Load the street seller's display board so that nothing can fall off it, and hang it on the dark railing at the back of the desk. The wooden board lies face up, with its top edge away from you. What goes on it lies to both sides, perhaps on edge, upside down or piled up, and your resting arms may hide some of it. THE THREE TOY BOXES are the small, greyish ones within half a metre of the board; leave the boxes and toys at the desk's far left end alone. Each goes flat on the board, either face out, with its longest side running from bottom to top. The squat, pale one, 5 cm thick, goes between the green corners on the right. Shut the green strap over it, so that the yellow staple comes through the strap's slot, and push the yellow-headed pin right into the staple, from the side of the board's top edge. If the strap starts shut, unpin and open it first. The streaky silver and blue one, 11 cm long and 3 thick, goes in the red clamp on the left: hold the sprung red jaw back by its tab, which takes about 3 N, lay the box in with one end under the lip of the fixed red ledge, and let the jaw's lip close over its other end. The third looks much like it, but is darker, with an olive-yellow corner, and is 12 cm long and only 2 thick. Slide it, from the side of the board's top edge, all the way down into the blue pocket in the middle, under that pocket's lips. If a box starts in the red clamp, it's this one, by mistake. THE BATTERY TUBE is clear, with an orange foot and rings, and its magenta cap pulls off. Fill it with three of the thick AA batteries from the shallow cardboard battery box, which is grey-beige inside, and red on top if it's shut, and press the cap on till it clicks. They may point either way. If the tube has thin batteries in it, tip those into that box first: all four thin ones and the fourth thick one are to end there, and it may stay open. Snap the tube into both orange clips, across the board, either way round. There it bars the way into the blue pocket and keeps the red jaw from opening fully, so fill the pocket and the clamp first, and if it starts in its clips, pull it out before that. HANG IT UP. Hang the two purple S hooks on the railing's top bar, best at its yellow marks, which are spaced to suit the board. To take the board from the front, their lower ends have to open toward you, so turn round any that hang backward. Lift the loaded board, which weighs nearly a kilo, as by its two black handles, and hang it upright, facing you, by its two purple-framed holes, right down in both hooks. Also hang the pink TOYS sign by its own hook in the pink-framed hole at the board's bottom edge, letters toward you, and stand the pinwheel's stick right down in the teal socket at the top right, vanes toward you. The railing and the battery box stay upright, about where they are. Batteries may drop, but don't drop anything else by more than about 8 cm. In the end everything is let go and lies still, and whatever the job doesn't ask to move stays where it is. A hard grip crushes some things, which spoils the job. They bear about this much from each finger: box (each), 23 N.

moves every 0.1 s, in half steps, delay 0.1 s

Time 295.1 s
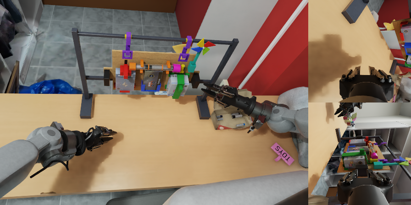C556 R570669387408501539500400503031e686605310 L490707345558567546547426548029e418602246

L496500501
L496502499
L496502499
L496502499
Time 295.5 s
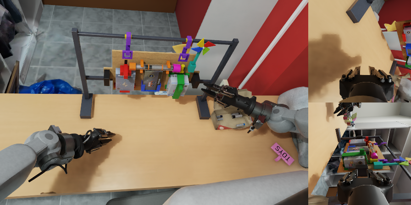C556 R570669387408501539500400503031e686605310 L489707344558566547546426549029e418603244

L496502499
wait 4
R500502498500500498500e503500494
R502504498499502496500e508500489
R503508496497504492500e511500479
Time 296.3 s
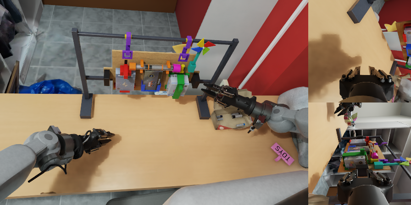C556 R571670386408503540498400503031e686606309 L488708344558566547546426549029e418603244

R505510497497506490500e516502470
R508508497496508487500e522504461
R513514492494508483500e523504451
R517512492495510481500e526504443
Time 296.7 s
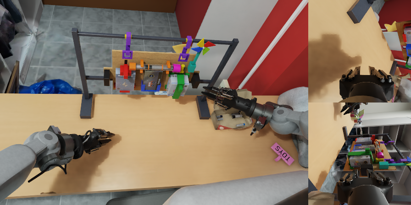C556 R572675385411515544487401508031e690606302 L488707344558566547546426549029e418603244

R523510491495512479500e525506437
R528510488493512479500e524506431
R534510485491514477500e522506426
R541510481491514477500e521506424
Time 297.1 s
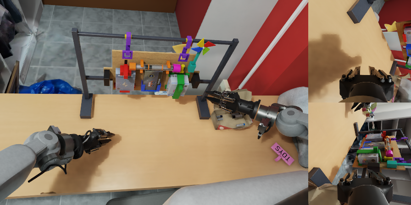C556 R577678383418530549473405514031e694607291 L488707344558566547546426549029e418603244

R546510476491514477500e517506424
R552512475491516475500e513506423
R552502473491514475500e511508425
R552498473491514477500e506506428
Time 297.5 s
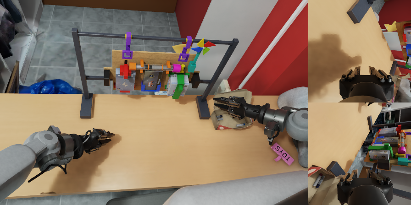C556 R588683377433552554455415526031e697608275 L488707344558566547546426549029e418603244

R552496475493514479500e503506434
R549500470493512481500e500504439
R544498474494510485500e499504447
R538498477496510487500e498502455
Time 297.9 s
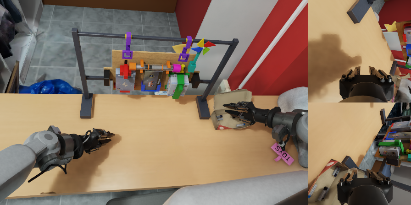C556 R598684372446564555446424535031e698609264 L488707344558566547546426549029e418603244

R531500480495508489500e498502467
R516498486497504494500e499502480
R507498495e499500492
hold
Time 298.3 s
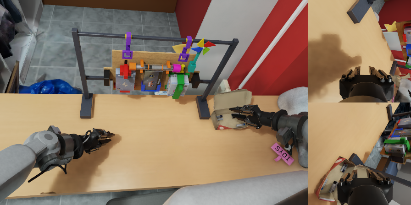C556 R602684369452568556443427539031e698610259 L488707344558566547546426549029e418603244

hold
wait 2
R513512496499502496500e500496500
R551546483491508481500e500486500
R600582463479516463500e500476500
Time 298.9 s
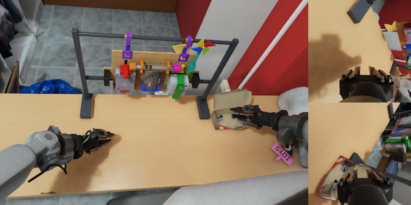C556 R607688368458572556440432543031e698608259 L488707344558566547546426549029e418603244

R638598440473524450500e499466504
R661594419470528443500e499458508
R664578398466528443500e498454512
R657554391467526447500e498456516
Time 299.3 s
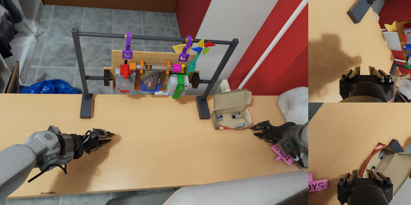C556 R636704356496589545432465564031e697602259 L488707344558566547546426549029e418603244

R632532395472524456500e498462516
R601514413477520464500e498472516
R558506444485510478500e498484512
R517502480495502493500e499494506
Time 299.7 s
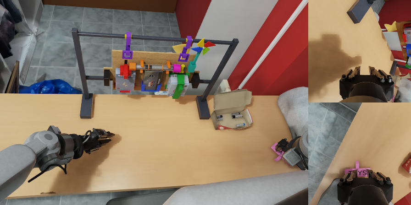C556 R662710338530592526439498579031e697596262 L488707344558566547546426549029e418603244

R501502496
hold
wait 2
R504508503
R507518505
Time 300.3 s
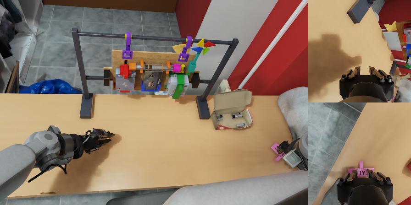C556 R663710336531592524439500579031e697595263 L488707344558566547546426549029e418603244

R506516501
R504514501
R505516505
R506516503
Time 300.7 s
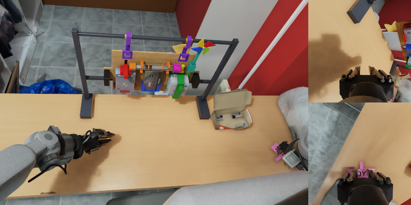C556 R664713337531592524439500579031e697595264 L488707344558566547546426549029e418603244

R504516503
R504516503
R506516503
R504510501
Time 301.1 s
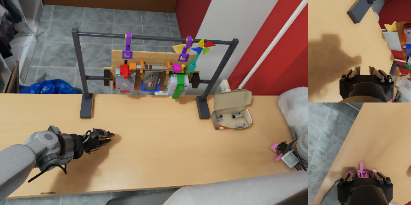C556 R665716338531592524439500579031e697596265 L488707344558566547546426549029e418603244

R502508500500498498479
R500508502500498500479
R500506500498500500477
R500502500500500500488
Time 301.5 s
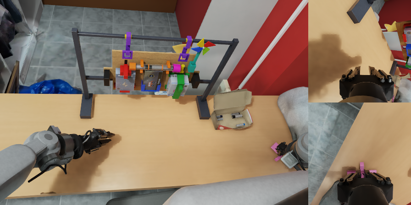C556 R665717338531592525439500579013e697596266 L488707344558566547546426549029e418603244

R500502500500500500489
R500502498500500500489
R500502498500500500489
R500492498
R500480498
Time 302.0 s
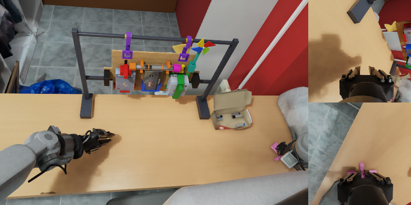C556 R665717338531592525439500579012e697596266 L488707344558566547546426549029e418603244

R500470502
R499468506
R499480506
R501490506
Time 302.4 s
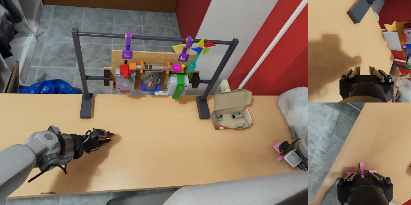C556 R665712337531592524439500579012e697595263 L488707344558566547546426549029e418603244

R499496504
R499496504
R499496504
R499496504
R497498504
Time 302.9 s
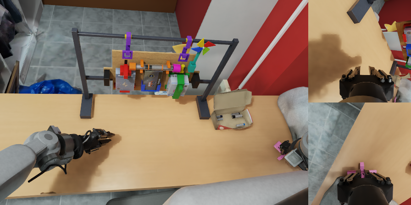C556 R666712338531592524439500579012e697595263 L488707344558566547546426549029e418603244

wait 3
R494498499498502502490e500502502
R480494495497508508490e500504502
R462488495496514516490e500506500
R443480492493518523490e500508498
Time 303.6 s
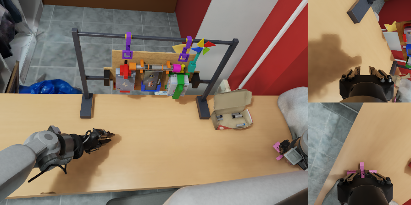C556 R663711336528594521443499582012e697595263 L488707344558566547546426549029e418603244

R428472492490520529490e502510500
R418464493490520531490e502510500
R416458494490516529490e502510502
R422456495492512527490e502510502
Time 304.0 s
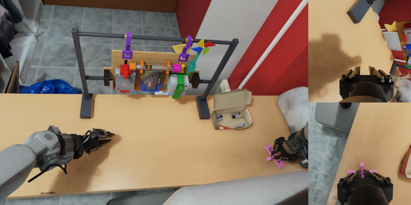C556 R644705332507599508457496590012e697597262 L488707344558566547546426549029e418603244

R436462495493508521490e500508500
R464476497496506512490e500504500
R486490502e500502500
R496498501
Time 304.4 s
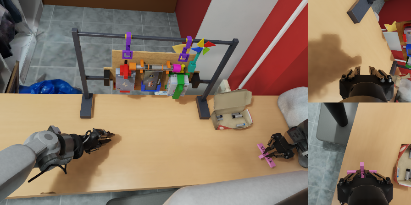C556 R636699331497600505462495592012e697598263 L488707344558566547546426549029e418603244

hold
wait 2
R490502499499498504490e500500502
R462508497498498512490e501504510
R424516491495496522490e501508524
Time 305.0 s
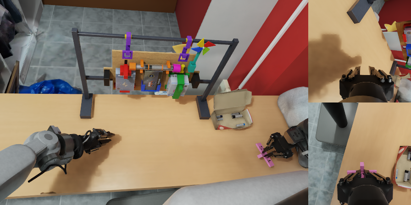C556 R633699332494600505462493592012e697599263 L488707344558566547546426549029e418603244

R385522486493496533490e501514538
R356520478490496543490e499518548
R337512469487500549490e498524558
R323500465485504552490e495530566
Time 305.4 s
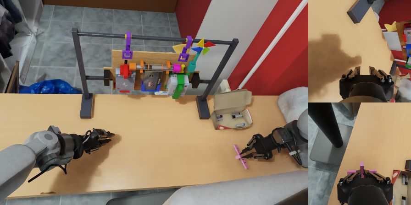C556 R603702329463593500464486592012e697602272 L488707344558566547546426549029e418603244

R317488462480510554490e492534572
R323478465476516553490e488538575
R335472469473522551490e484542572
R354472476470528544490e480544570
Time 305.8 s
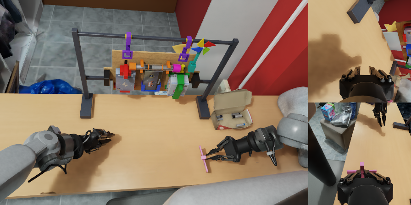C556 R566696324429570495483489598012e695609286 L488707344558566547546426549029e418603244

R374478480466530538490e476546567
R395488487466532530490e475546563
R416502492465532521490e474544557
R433512491466530515490e473542551
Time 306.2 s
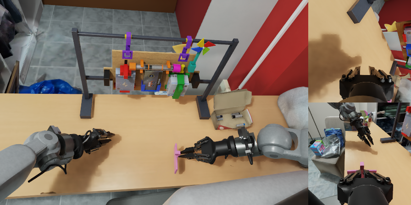C556 R543692324414551502509512599012e691617297 L488707344558566547546426549029e418603244

R450522493469526508490e474538541
R465524489473520504490e479532533
R477522491482516501490e483522524
R487518492488508500490e490514515
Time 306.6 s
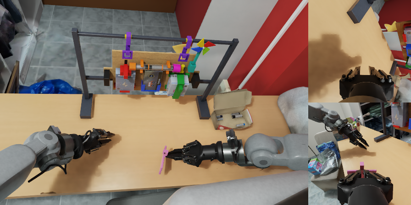C556 R536695324413549507523528593012e687623304 L488707344558566547546426549029e418603244

R493508491e495508505
R500506498
hold
hold
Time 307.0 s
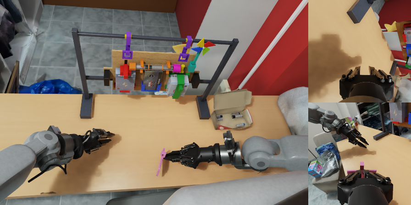C556 R535696323413549507525532591012e686625306 L488707344558566547546426549029e418603244

hold
R497500504500502500490e498502502
R487498520502506502490e490508513
R472496541503512505490e480514527
R461496559505516505490e470520544
R452492572505520507490e458522557
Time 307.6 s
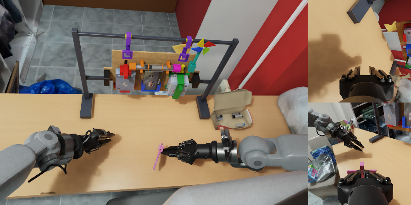C556 R532696330413547514531531590012e683627310 L488707344558566547546426549029e418603244

R444492583505524507490e444522567
R441494591505528505490e433520575
R440494595506530503490e420516582
R443498593504532501490e409508584
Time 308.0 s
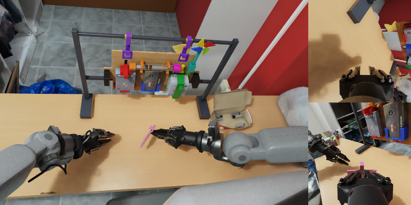C556 R522695349416543534549530582012e672630322 L488707344558566547546426549029e418603244

R449502592504534499490e399500585
R454504584505534495490e390490582
R463506578503534490490e384480577
R472504571503534490490e379472568
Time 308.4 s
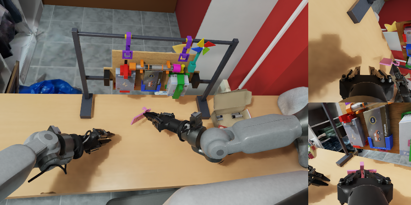C556 R515697372434545560574526562012e649629340 L488707344558566547546426549029e418603244

R481502562506534489490e379464558
R493502551506534487490e380460548
R498498540506532485490e384456538
R505494533506530485490e391454527
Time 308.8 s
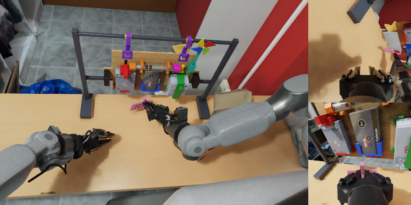C556 R517699383455548575589518542012e629624349 L488707344558566547546426549029e418603244

R509488525508526487490e402456519
R512486518508524489490e418460511
R511488512505520491490e433466505
R507488507505512493490e451474503
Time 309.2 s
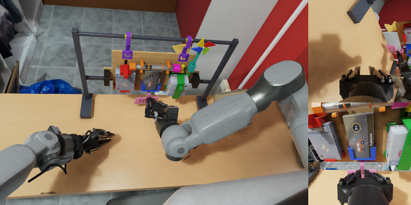C556 R521698388476549584597509522012e612616352 L488707344558566547546426549029e418603244

R503490505505506497490e472482500
R502496502e488492500
hold
hold
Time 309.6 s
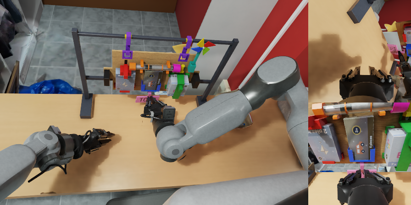C556 R521696389481548586598507518012e606613353 L488707344558566547546426549029e418603244

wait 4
R499500506500502500490
R501500510
R499498510500504500490e521536497
R499498510e525546495
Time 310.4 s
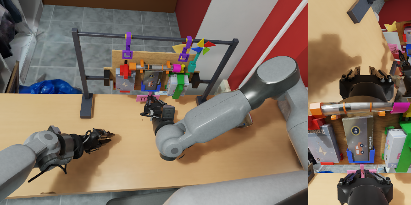C556 R521696390482547586598506518012e606614353 L488707344558566547546426549029e418603244

R504508503
R505506505
R501502508500504502490
R501500510e515532494
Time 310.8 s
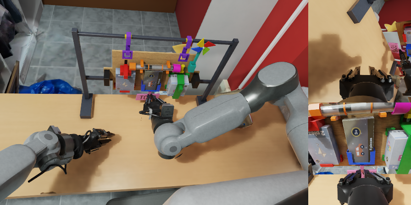C556 R522696392484547587599506515012e609619352 L488707344558566547546426549029e418603244

R499502508e515536494
R503506506498504502490
R503504508
R499502508498504500490
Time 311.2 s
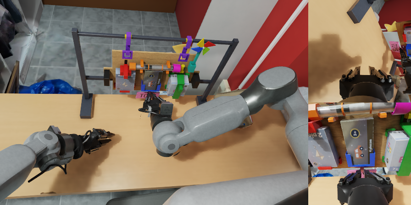C556 R522696394485547587599507514012e610623351 L488707344558566547546426549029e418603244

R497502506e505522495
R495500507e507524495
R501506504
R504502503
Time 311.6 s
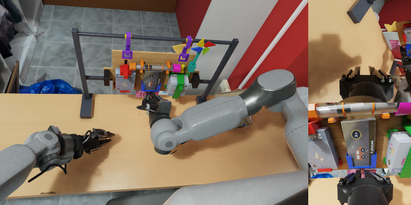C556 R521696395486548587599506513012e611625351 L488707344558566547546426549029e418603244

hold
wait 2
R502504502502502500490
R502508502
R502510502502502498490
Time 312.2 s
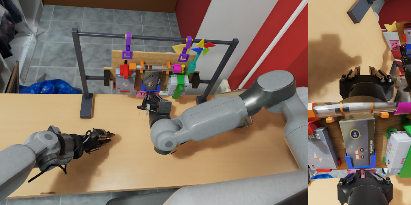C556 R521696395486547587599507512012e611626351 L488707344558566547546426549029e418603244

R500510500
R498512498500500498490e499522494
R498512498e501524494
R502512498
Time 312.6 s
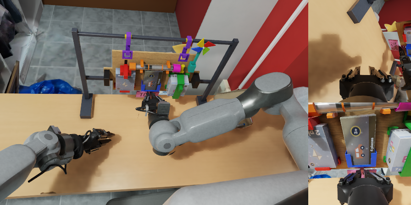C556 R521698395487547588599505512012e610628350 L488707344558566547546426549029e418603244

R502504500
hold
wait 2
R500502500500500498514
R500502500500500498509
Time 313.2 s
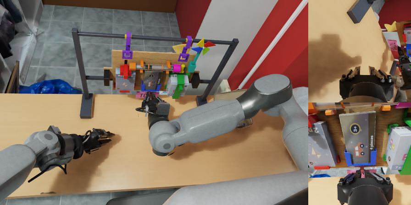C556 R521699396488547588599505511012e610629350 L488707344558566547546426549029e418603244

R500502498500500500507
hold
hold
hold
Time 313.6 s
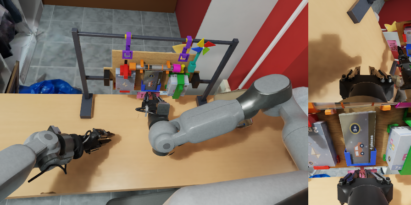C556 R522699396488547588599505511020e610630350 L488707344558566547546426549029e418603244

R501506492
R502510488500498498500
R500512484500496498500
R500510486
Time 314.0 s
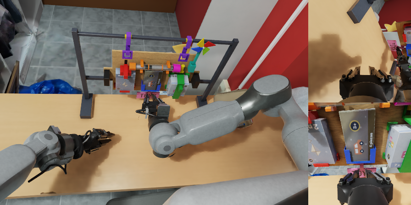C556 R522700394487546588599504512020e610630350 L488707344558566547546426549029e418603244

R502508486502496500500e511522493
R502502486e515522492
R508506487
R503500492498498500500
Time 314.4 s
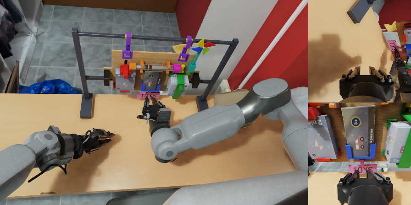C556 R522701391485546588599504514020e612633349 L488707344558566547546426549029e418603244

R501498492e515512496
R501496494502498500500e517518494
R505504495
R505502495500498500506
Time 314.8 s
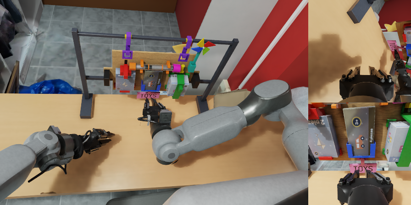C556 R522701389484546587599504516020e613634348 L488707344558566547546426549029e418603244

R503496494500498500506e515514494
R501496494500498502505e517520492
R505502491
R503500490500498500500
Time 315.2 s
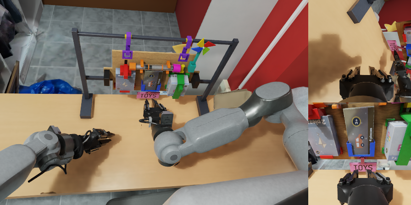C556 R522701388482546587598505518026e615636348 L488707344558566547546426549029e418603244

R503498492
R503496494502498500500e515514494
R500494498e518522490
R506506497
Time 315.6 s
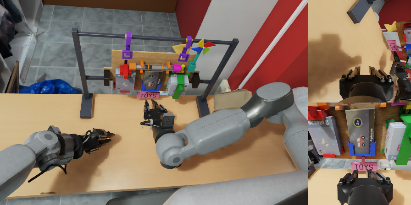C556 R522701386480545587598505520026e616637347 L488707344558566547546426549029e418603244

R504500501
hold
hold
hold
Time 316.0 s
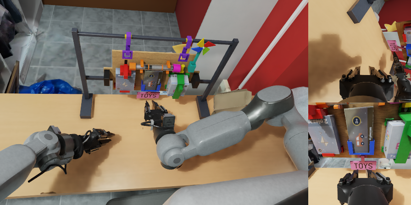C556 R522701386480545587598505520026e617638347 L488707344558566547546426549029e418603244

hold
hold
hold
hold
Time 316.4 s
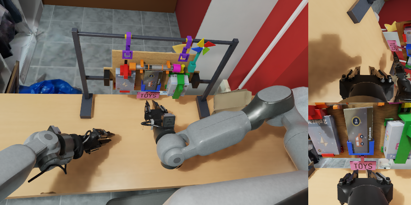C556 R522701386480545587598505520026e617638347 L488707344558566547546426549029e418603244

hold
hold
hold
hold
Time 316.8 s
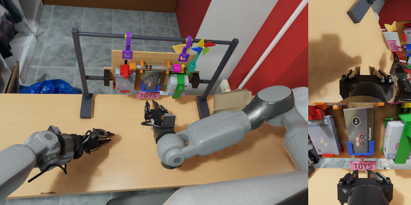C556 R522701386480545587598505520026e617638347 L488707344558566547546426549029e418603244

hold
hold
hold
hold
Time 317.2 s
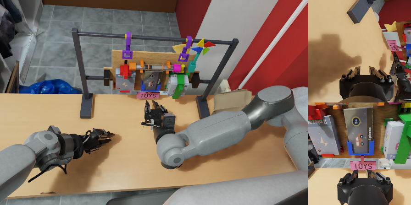C556 R522701386480545587598505520026e617638347 L488707344558566547546426549029e418603244

done
